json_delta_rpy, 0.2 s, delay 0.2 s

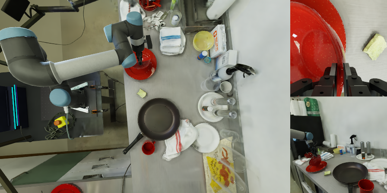R 540 201 171, 3 -47 -88, 6 -88 47, 7. Camera 555 -81 1046, 0 6 -100, 100 -7 0

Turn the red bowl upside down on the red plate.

{"arm": {"position": {"x": -0.4, "y": 6.9, "z": 5.7}, "rotation": {"roll": -7.8, "pitch": -0.4, "yaw": 0.0}, "grip": 0.00}}
